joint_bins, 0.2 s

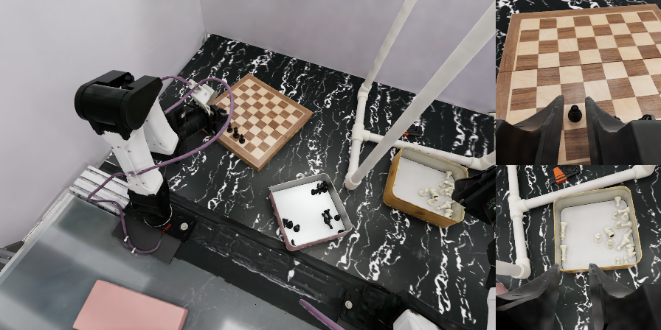R joints -10 42 45 -29 -9 7, 269 -321 236, 90 -1 -43, -8 -98 -16, 30. L joints 12 100 12 79 35 6, 354 279 65, 91 -40 -11, -40 -91 0, 21. Camera -120 -10 712, 45 20 -87, 42 -91 1

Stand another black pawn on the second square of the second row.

128 128 128 128 128 128 81 118 87 132 81 120 130 60
